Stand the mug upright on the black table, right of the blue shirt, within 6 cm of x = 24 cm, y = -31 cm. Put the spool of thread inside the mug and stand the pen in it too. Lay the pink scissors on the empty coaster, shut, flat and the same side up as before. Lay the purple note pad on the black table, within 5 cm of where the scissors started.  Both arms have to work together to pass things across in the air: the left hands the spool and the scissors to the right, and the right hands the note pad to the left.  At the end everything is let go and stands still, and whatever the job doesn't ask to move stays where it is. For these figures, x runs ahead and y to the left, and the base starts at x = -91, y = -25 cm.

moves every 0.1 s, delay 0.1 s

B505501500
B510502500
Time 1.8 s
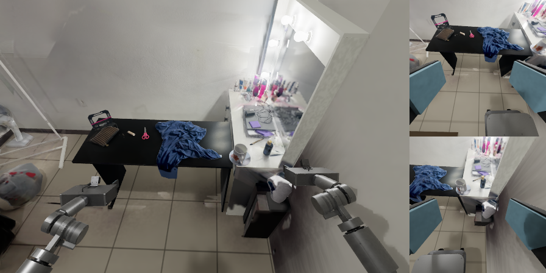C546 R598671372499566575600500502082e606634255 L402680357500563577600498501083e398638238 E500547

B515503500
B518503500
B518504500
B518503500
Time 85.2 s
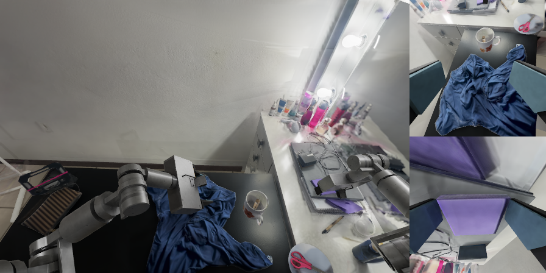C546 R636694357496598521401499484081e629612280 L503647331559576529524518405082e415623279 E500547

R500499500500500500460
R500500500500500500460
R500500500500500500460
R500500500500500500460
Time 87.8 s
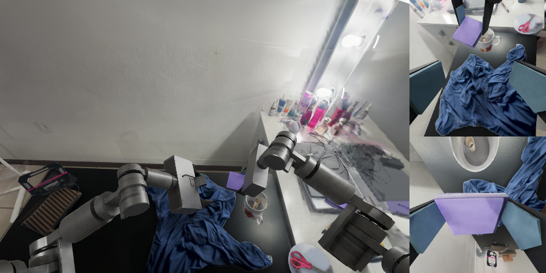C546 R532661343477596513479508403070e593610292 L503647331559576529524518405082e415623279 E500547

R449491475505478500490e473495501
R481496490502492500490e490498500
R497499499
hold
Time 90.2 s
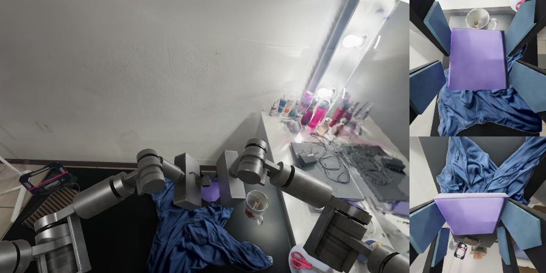C546 R513658334473596511507514401070e582608293 L504657334551585515507513401082e417615288 E500547

L500500500501501500460
L499501500500500500460
L500500500500500500460
L500500500501500500460
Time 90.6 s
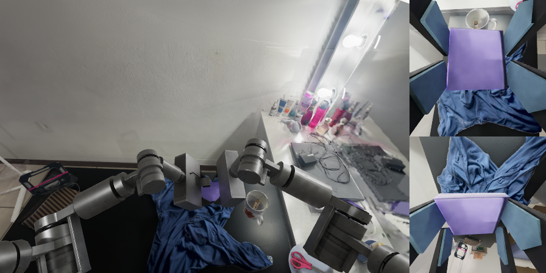C546 R513658334474596512507514401070e582608293 L504657334551584515507513401073e417615288 E500547

hold
hold
hold
hold
R500501499500500500514
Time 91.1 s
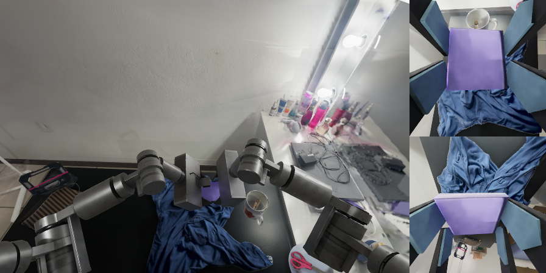C546 R513658334474596512507514401070e582608293 L504657334551584515508513401073e417615288 E500547

R500501500500500500512
R500500500500501500508
hold
hold
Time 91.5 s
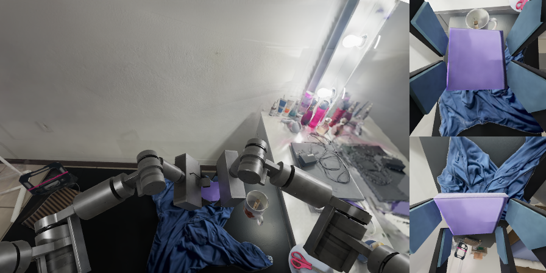C546 R513658334474596512507514401082e582608293 L504657334551584516506514401073e417615288 E500547

hold
R506476498
R511453495
R509456497501500501460
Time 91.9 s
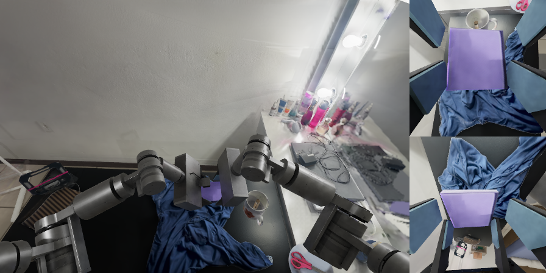C546 R514651333474596511507513401082e583606294 L504657334551584516507514401073e417615288 E500547

R507465498501500501460
R504481499500500500463e504489509
R500496501500500500480e504494505
R501500501500500500492
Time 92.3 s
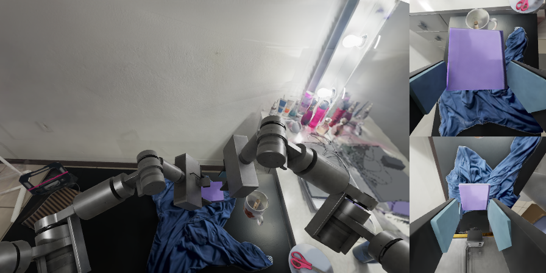C546 R517639332473596512507514401034e584601299 L504657334551584516507514401073e417615288 E500547

hold
hold
hold
L491506504498497499490e494503498
L465523513494487497490e476514489
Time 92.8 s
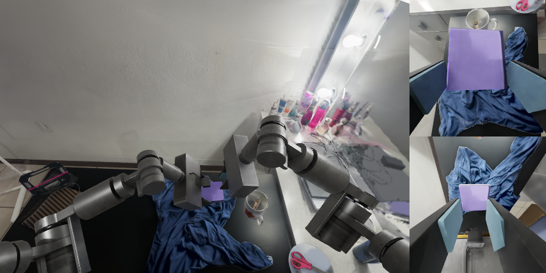C546 R517639332473596512507514401029e585601299 L504657334552584515507514401073e415616287 E500547

L430543522490475496490e455524475
L396556524489467497490e439527463
L370558521491462499490e430523454
L358550514494463501490e431514450
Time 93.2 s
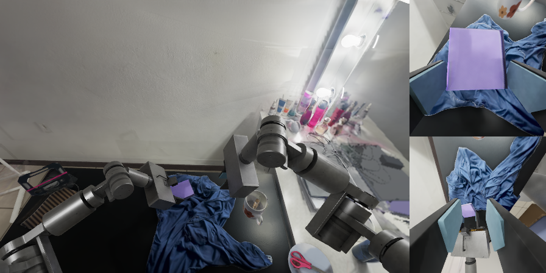C546 R517639332473596512507514401029e585601299 L469676343548584525547499412073e396624275 E500547

L363536506497468503490e438504452
L388520501500476504490e452497462
L432508498501486504490e472496476
L473503498500495502490e489498491
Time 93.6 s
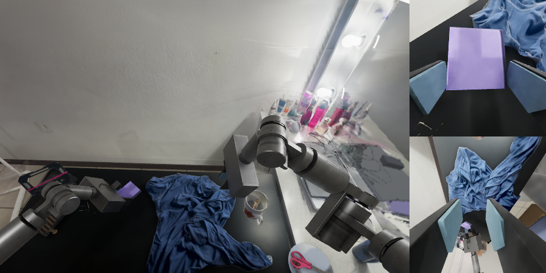C546 R517639332473596512508514401029e585601299 L416689346530586540580500440073e373627258 E500547

L496501499
hold
hold
hold
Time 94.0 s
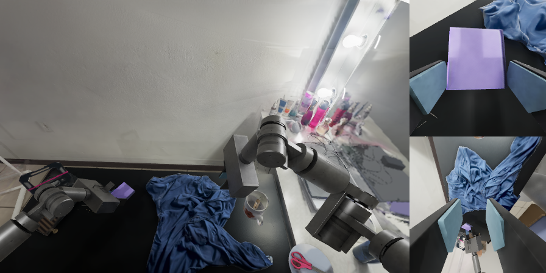C546 R517639332473596512507514401029e585601299 L413689345529587541582500442073e371626256 E500547

L501511501e504502500
L502536502e511505501
L502552500e515506502
L501542497e512505501
L500518497e506502501
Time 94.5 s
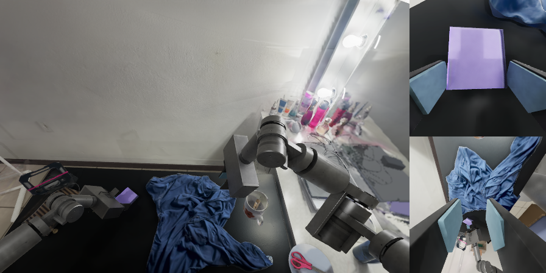C546 R517639332473596512507514401029e585601299 L413704346529586541582500442073e375628256 E500547

L501503499
hold
hold
hold
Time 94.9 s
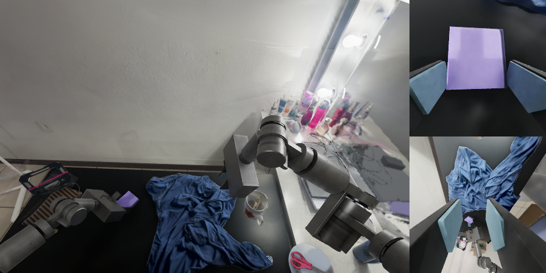C546 R517639332473596512507514401029e585601299 L413707345529587541581500442073e376628256 E500547

hold
L500501501
L500502500
L500502500500501500490
L500502501
L500502501
L500502500
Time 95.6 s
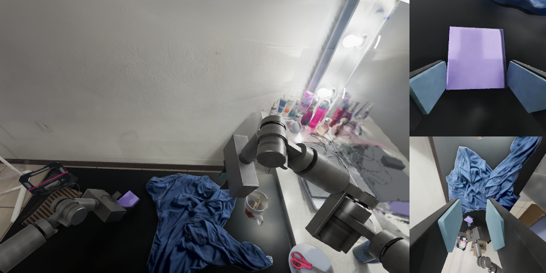C546 R517639332473596512507514401029e585601299 L413708345530586541581500441073e376628256 E500547

L500502500
L500502500
L500502500
L500502500
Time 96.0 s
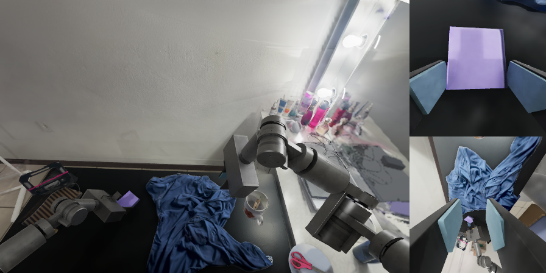C546 R517639332473596512507514401029e585601299 L413708345529586541581500441073e376628256 E500547

L500502500
L500500500
hold
hold
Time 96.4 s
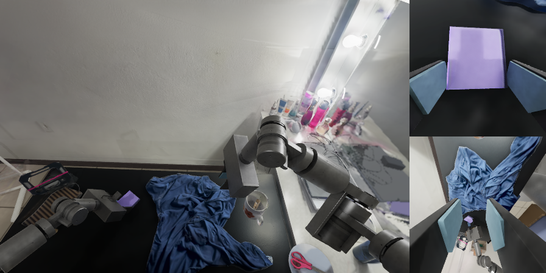C546 R517639332473596512507514401029e585601299 L413708346530586541581500442073e376628257 E500547

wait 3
L500500500500500500514
L500500500500500500510
L500500500500500500506
hold
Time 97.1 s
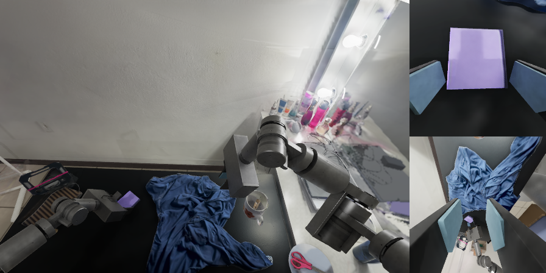C546 R517639332473596512507514401029e585601299 L413708346530586541581500442084e376628256 E500547

hold
hold
L500478500
L500455500
L494450492
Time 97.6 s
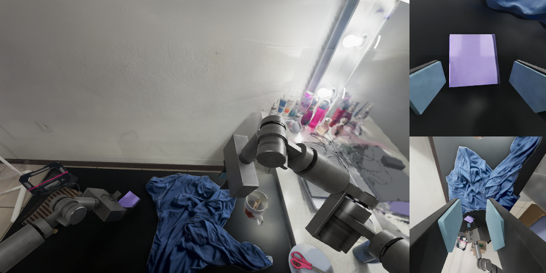C546 R517639332473596512507514401029e585601299 L415702345530587540581499441083e375628255 E500547

L485452481
L489475487
L497495497
hold
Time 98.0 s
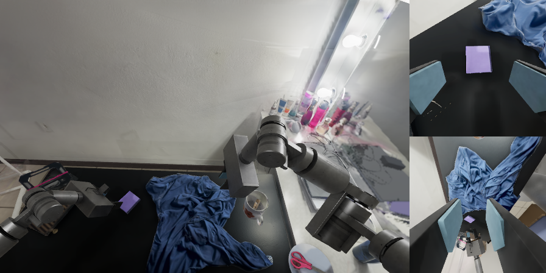C546 R517639332473596512507514401029e585601299 L410686341529586541581501441083e367625251 E500547

hold
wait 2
R507506503501501498500e503503499
R527522509503502493500e512510494
R554542513506502486500e524518488
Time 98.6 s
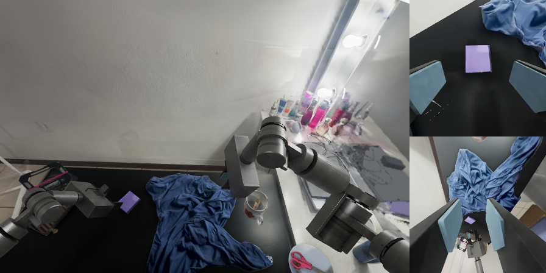C546 R520641334476596513506515401029e587602298 L410686341529586541581501441083e367625251 E500547

R578557511507502479500e535524482
R598564504507500473500e542527475
R610563493506496469500e547527467
R615557480503493467500e549525461
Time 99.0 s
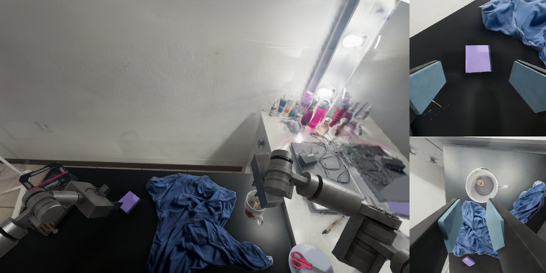C546 R556665338510596526513524404029e602612289 L410686341529586541581501441083e367625251 E500547

R613547470501490467500e549520458
R604536462499488468500e547514456
R588525459497487471500e541508459
R568516463496487477500e534503465
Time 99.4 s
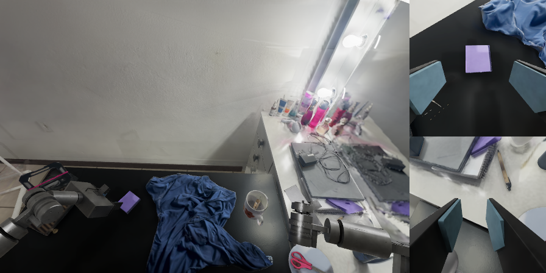C546 R603683326549580534539514409029e622620273 L410686341529586541581501441083e367625251 E500547

R549509470496489483500e526500473
R528504482498494490500e515499484
R510502492499498497500e505500494
R502501498
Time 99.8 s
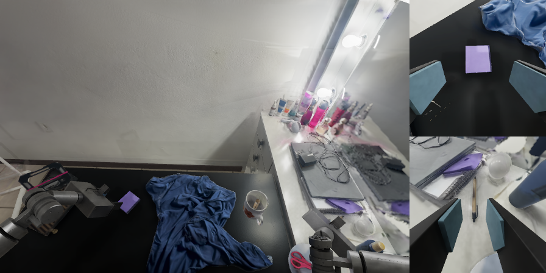C546 R621687315561570537552500415029e632620262 L410686341529586541581501441083e367625251 E500547

hold
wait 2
R502507503e498501501
R507523509500501500500e495502503
R513532512e493502505
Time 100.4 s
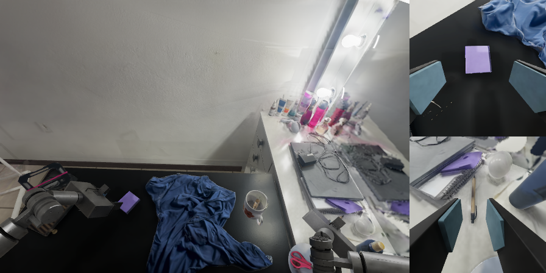C546 R622690316561570537553500415029e632620262 L410686341529586541581501441083e367625251 E500547

R512525509500502500500e495501504
R506510504e497501502
hold
hold
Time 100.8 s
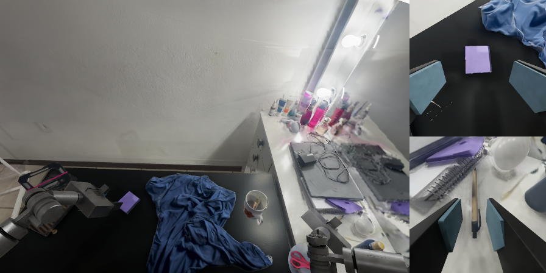C546 R626698320562570536551500414029e630621263 L410686341529586541581501441083e367625251 E500547

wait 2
R500501499
R501501499
R501502499
R501502498
R501502498
R501502498500499500500
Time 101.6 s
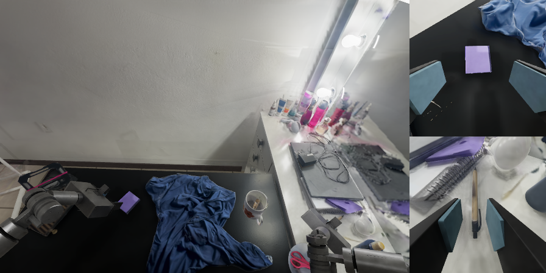C546 R626698320562570536551500414029e630621263 L410686341529586541581501441083e367625251 E500547

R501502498
R501502498
R501502499
R501502499
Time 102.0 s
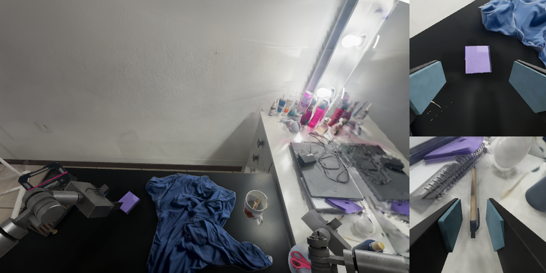C546 R626699319561570537552500414029e630621263 L410686341529586541581501441083e367625251 E500547

R501502499
R500502499
R500502500
R500502500
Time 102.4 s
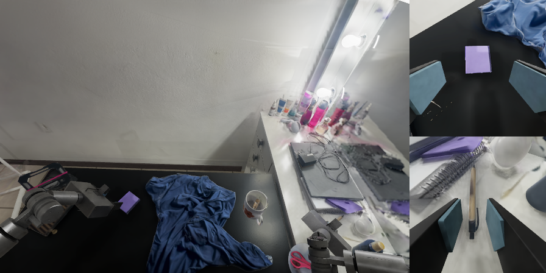C546 R626700319561570537552500414029e630621263 L410686341529586541581501441083e367625251 E500547

R500502499
R500502499
R500502500
R500502500
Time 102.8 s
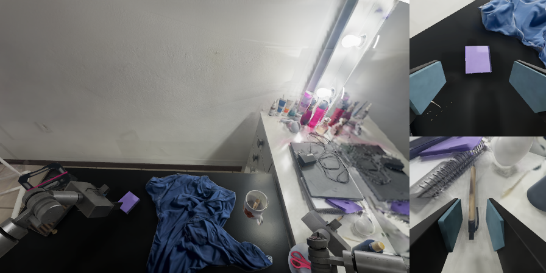C546 R626700319561570537552500414029e630621263 L410686341529586541581501441083e367625251 E500547

R500502500
R499503499
R499503499
R500502500
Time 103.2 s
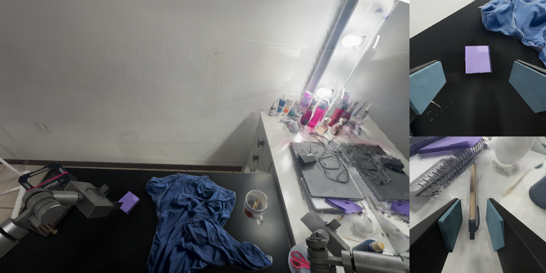C546 R626701319561570537552500414029e629621263 L410686341529586541581501441083e367625251 E500547

R501502500
R501503499
R500500500
R500500500
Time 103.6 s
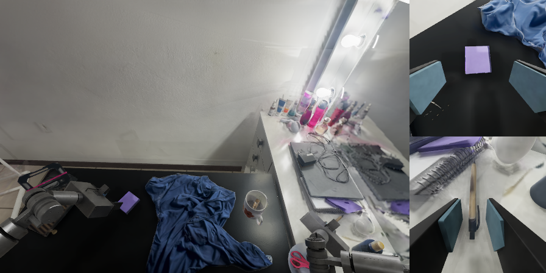C546 R626701319562569537552500415029e629622263 L410686341529586541581501441083e367625251 E500547

hold
R500500499
R500499499
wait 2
R500499499
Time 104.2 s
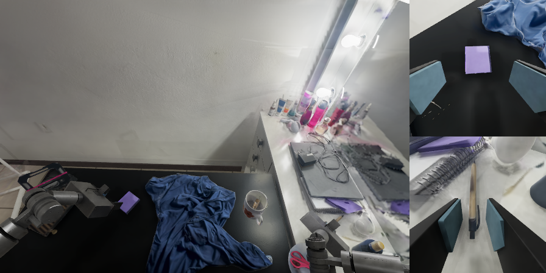C546 R626701319561570537552500414029e629622263 L410686341529586541581501441083e367625251 E500547

R500500499500500500470
R500500500500500500470
R500500500500500500487
R500500500500500500487
